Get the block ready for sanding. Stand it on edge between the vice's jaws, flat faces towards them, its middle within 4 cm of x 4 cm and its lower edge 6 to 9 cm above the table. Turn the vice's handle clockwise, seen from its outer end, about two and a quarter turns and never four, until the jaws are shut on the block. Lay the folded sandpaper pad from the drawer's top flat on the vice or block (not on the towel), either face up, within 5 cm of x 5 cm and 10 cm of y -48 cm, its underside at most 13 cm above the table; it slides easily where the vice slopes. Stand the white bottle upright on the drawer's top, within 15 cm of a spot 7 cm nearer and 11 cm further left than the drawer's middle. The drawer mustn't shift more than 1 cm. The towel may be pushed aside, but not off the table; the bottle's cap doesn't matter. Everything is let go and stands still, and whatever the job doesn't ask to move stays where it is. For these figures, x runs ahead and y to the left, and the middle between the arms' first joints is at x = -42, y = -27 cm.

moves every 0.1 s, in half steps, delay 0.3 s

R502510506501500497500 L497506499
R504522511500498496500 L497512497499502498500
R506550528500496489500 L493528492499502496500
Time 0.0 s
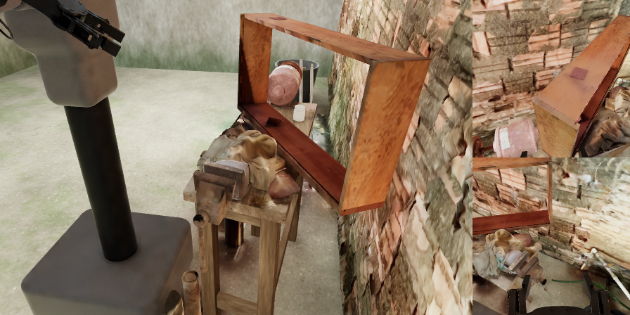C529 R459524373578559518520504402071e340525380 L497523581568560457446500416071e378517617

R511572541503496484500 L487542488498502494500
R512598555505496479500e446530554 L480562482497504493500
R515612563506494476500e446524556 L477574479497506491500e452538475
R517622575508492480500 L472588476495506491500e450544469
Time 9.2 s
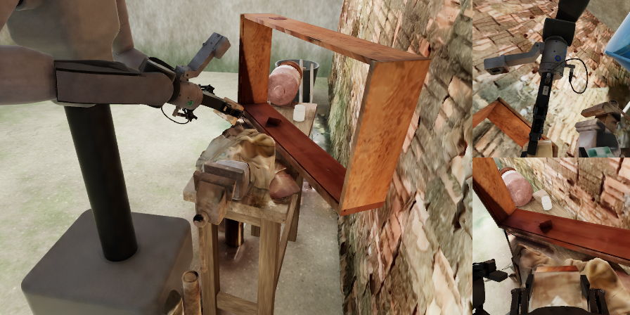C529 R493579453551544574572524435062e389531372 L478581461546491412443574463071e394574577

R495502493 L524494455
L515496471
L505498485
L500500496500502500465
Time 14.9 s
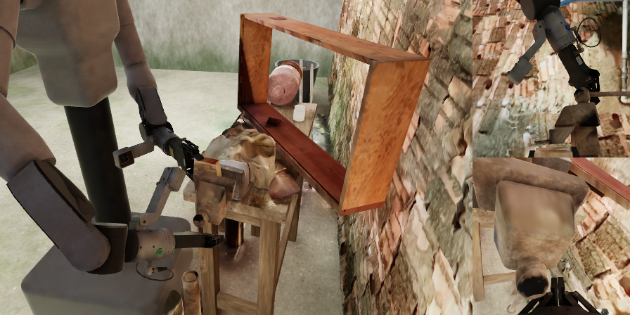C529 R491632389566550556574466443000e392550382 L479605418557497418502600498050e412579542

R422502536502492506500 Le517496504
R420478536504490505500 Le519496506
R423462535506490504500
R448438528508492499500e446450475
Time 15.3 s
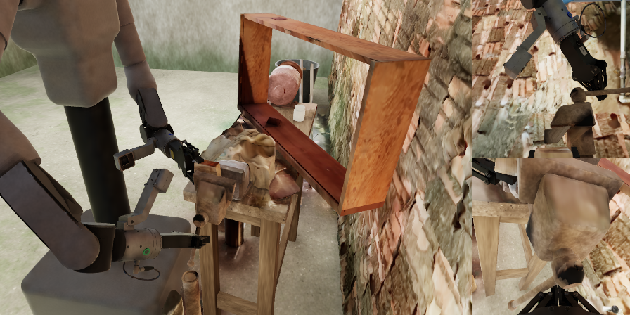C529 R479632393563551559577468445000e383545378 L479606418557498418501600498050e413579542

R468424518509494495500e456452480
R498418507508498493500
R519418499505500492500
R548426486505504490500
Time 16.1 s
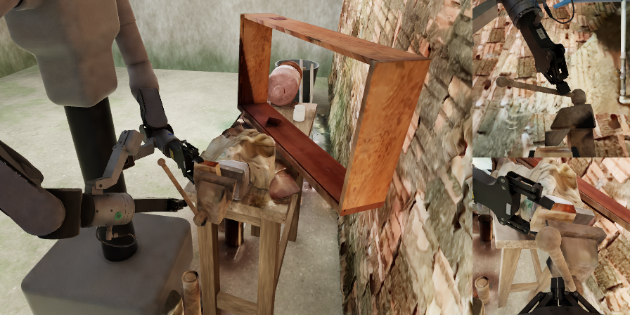C529 R476610395563545564578468445000e374534372 L479606418558498418501600498050e415578543

R575530472496508495500e554566535
R556554483496506500500e555564539
R541568491497506503500
R511576500496502506500
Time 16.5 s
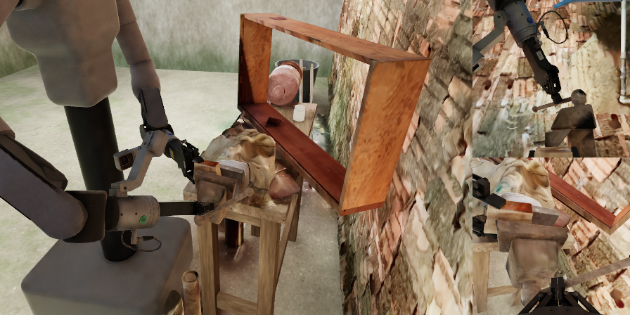C529 R490612389568544559573464442000e382542376 L479606418557498418502600498050e417578543

R491578510496500508500 Le515496505
R463572520497496510500 Le517496504
R447562528499494509500
R429540533501492508500
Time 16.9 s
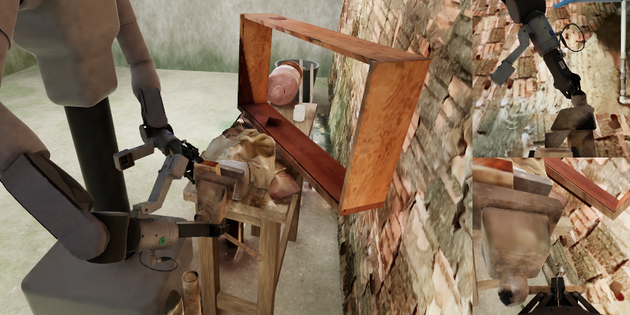C529 R494626388568548556573464442000e389550382 L479606418558498418501600498050e417578543

R415524536501490508500
R413496537502490506500
R418478537504490505500e426466474
R435452533507490502500e435458475
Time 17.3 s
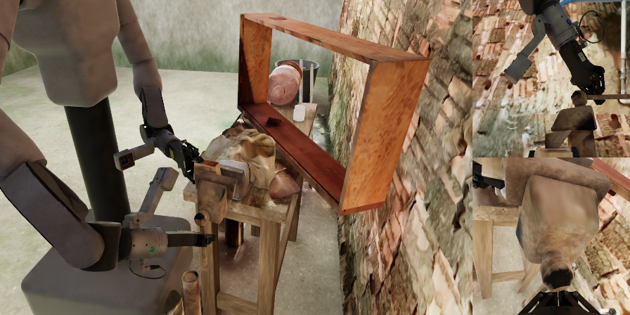C529 R482633393564551558577467445000e383549381 L479606418557498418502600498050e419577543

R452434526508494499500
R480424514507496495500
R502418506506498493500 Le514496503
R534420494505502490500 Le514496503
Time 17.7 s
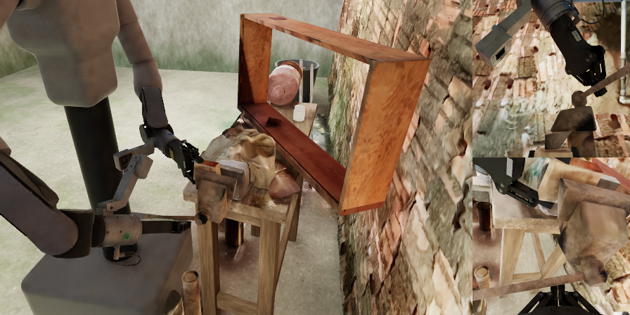C529 R471625398561550562579470447000e374543376 L479606418557498418502600498050e419577543

R552428485504504488500
R569450474503508490500
R584466467501510491500
R587494465499510492500e544560526
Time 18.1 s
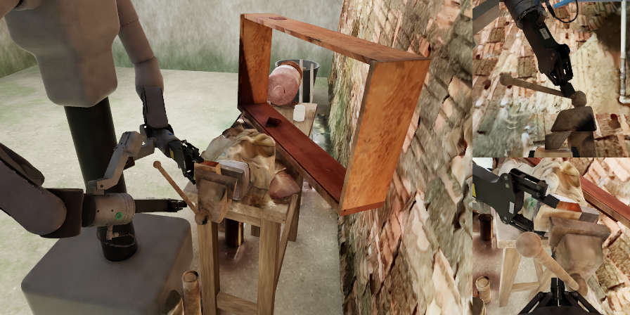C529 R474611398563545564578469446000e372537374 L479606418557497418502600498050e420577544

R584514467497510493500e553564534
R568540477497510497500
R554558484496506501500
R527572498495502504500
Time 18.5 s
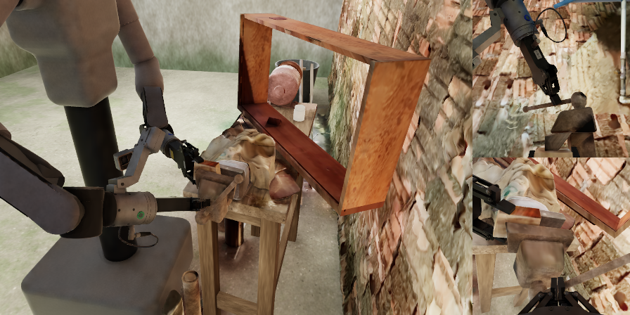C529 R489611391568543559573465442000e379544377 L479606418557498418502600498050e420577544

R508576504496502506500 Le511496502
R478574515496498508500 Le513496501
R459570522497496510500
R438554527499494509500
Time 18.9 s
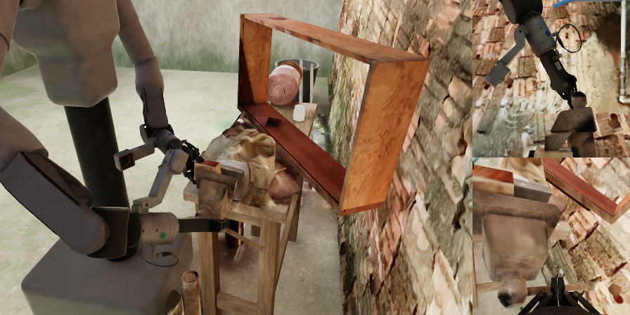C529 R495624389568547556573464442000e388552383 L479606418558498418501600498050e421576544

R423540535502492510500
R414512538503490507500
R414492538502490506500e424480479
R423468535506490504500e428468478
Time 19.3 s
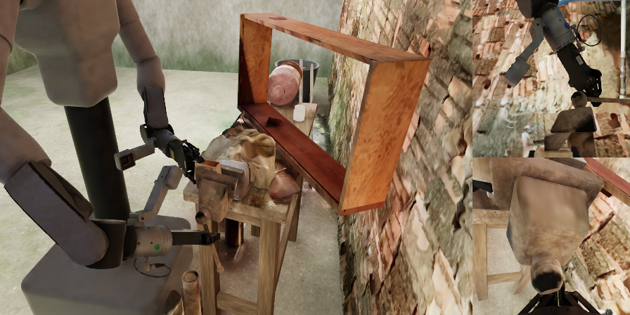C529 R484633394564551558576467444000e383553383 L479606418557498418502600498050e422576544

R437446530507492502500 L497500497
R461440521506492498500 L497500497
R481442513505494496500 L497500497
R499448509504498494500 L497500497
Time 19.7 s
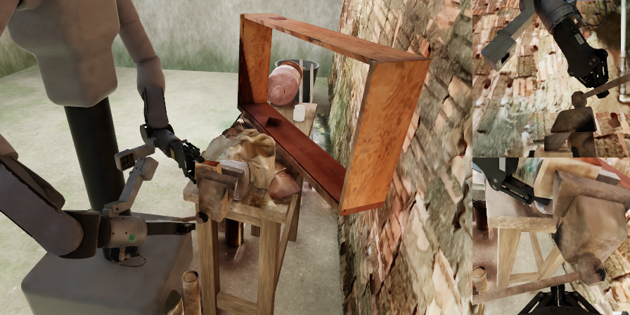C529 R472626399561550562579470447000e372547379 L479606419558498418502600498050e422576544

R508454505504500494500 L497500497e513494501
R511466502504500494500 L497500497e513494501
R513470500502500495500 L496500495
R511478500 L496500495
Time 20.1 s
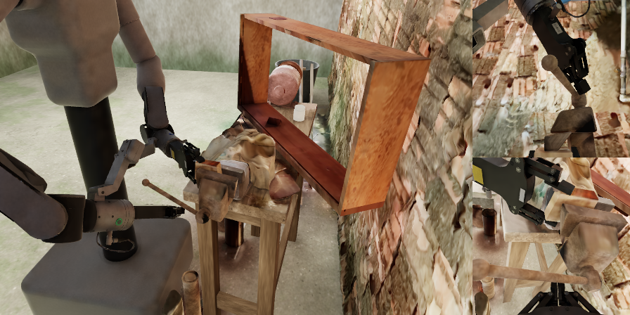C529 R470619400560548564580470447000e368541376 L479606419558497418502600498050e422576544

R511482500 L497500497
R509486501 L497500497
R509486501 L496500495
R509486501 L496500495
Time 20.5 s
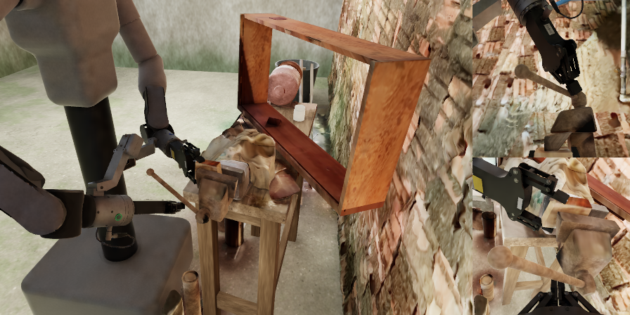C529 R470617400560548564580470447000e368539375 L479606419558497418502600498050e423576544

R511488500 L497500497
R509490501 L497500497
R507492502 L496500495
R504494500 L496500495
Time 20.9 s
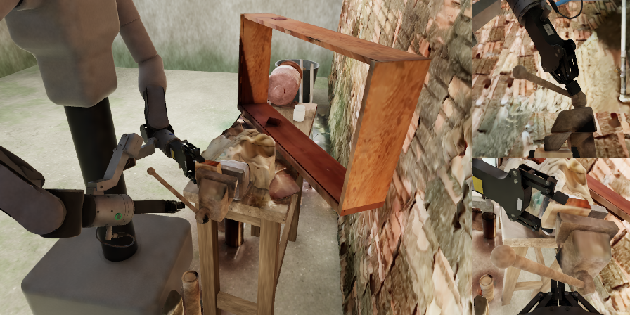C529 R470616400561547564579470447000e368539375 L479606419558497418502600498050e423576544

R504496500 L497500497
L497500497
L496500495
L496500495
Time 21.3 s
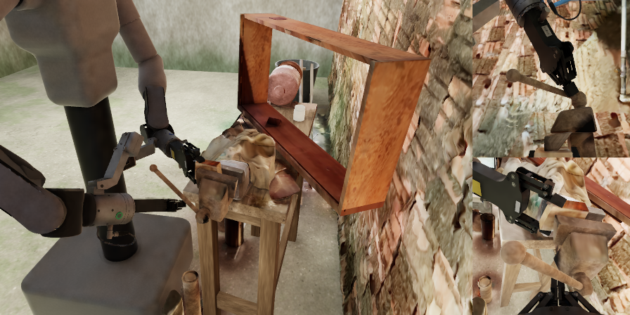C529 R471615400561547564579469447000e368539375 L479606419558497418502600498050e423576544

L497500497
L497500497501502502514
L496500495501502502514
L497500497500500500510
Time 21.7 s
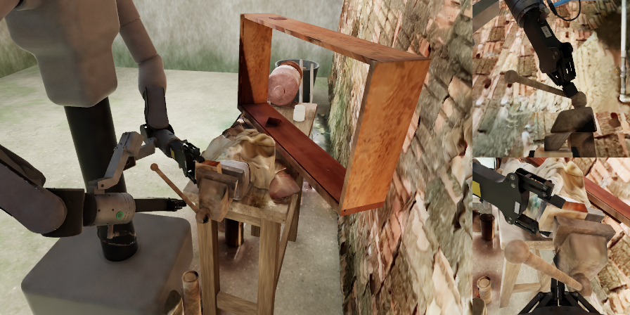C529 R471615400561546564579469447000e368539375 L479606419558497418502600498050e423575544

L503502503
L503502503
L503502503
hold
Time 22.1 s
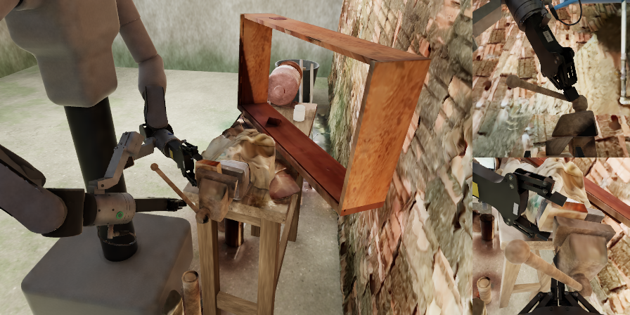C529 R471615400561546564579469447000e368539375 L478605418557497418502600498062e424575544

R495500487 L493500511
R491500476 L486500520
R479500450 L470498545
R470500430 L458494565
R473484440501502504500 L469482578495490515509
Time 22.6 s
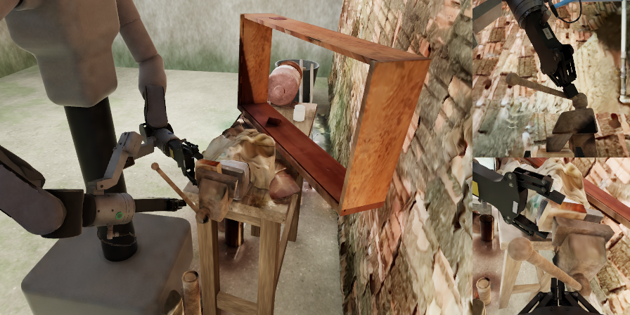C529 R471614398562545565579469447000e368539375 L478605420557498418502600498062e423576548

R483464461507506506500 L488468577488480530509
R493430481513508506500 L504448584480474539506
R498408494515508507500 L510442590478470544500
R509402518517508506540 L513440593478470544500
